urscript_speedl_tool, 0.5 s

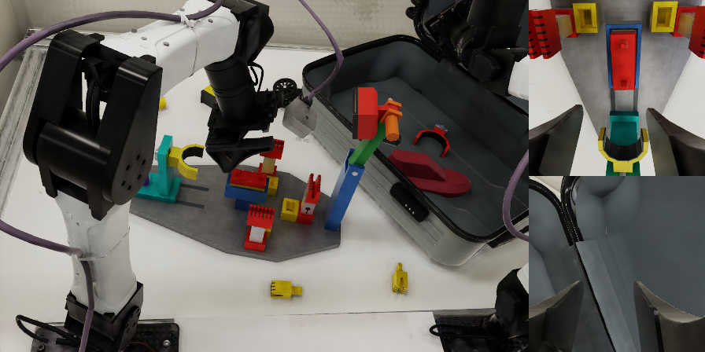R 442 450 774, 18 23 96, 65 -75 6, 48. L 24 567 525, 35 94 -2, -13 3 -99, 59. Camera 710, 10 76 64, 99 -13 0

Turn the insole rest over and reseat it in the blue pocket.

speedl(in_tool([0.001, 0.001, 0.000, -0.01, 0.01, 0.00]), a=5) # right
rq_move(114) # right
speedl(in_tool([0.000, 0.000, 0.000, -0.01, 0.00, 0.01]), a=5) # left
rq_move(78) # left
